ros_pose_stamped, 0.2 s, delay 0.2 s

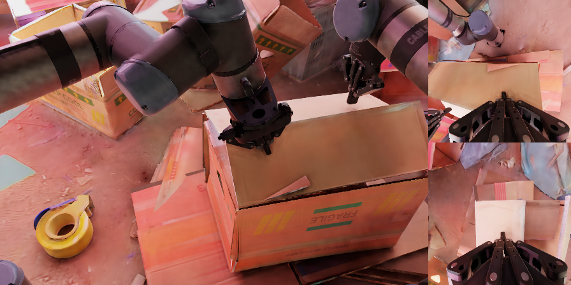R 414 -315 374, 0 0 -100, -95 -31 0, 1. L 225 -114 388, 10 -32 -94, -30 89 -34, 0. Camera -263 -51 867, 72 5 -69, 7 -100 0
right_pose: {position: {x: 0.4143, y: -0.3150, z: 0.3741}, orientation: {x: -0.809, y: 0.588, z: -0.001, w: 0.001}}
right_gripper: {position: 0.0005}
left_pose: {position: {x: 0.2250, y: -0.1142, z: 0.3878}, orientation: {x: -0.157, y: 0.972, z: -0.171, w: 0.026}}
left_gripper: {position: 0.0000}

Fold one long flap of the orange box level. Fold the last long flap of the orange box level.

right_pose: {position: {x: 0.4080, y: -0.3162, z: 0.3487}, orientation: {x: -0.809, y: 0.588, z: -0.001, w: 0.002}}
left_pose: {position: {x: 0.2351, y: -0.1110, z: 0.3548}, orientation: {x: -0.157, y: 0.972, z: -0.170, w: 0.025}}
